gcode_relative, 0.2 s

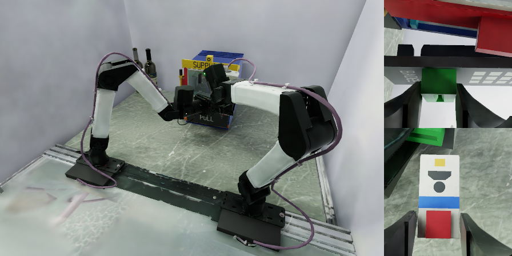R 279 -132 204, 85 3 -52, 2 -100 -2, 33. L 367 -90 175, 86 -49 -13, 14 -1 99, 26. Camera -447 -266 627, 77 29 -58, 35 -94 0

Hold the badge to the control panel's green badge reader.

T1 G91 G1 X-3.1 Y-5.0 Z0.9 A0.1 B-0.2 C0.1 S0.0
T2 G91 G1 X0.0 Y0.0 Z0.0 A0.0 B0.0 C0.0 S0.3
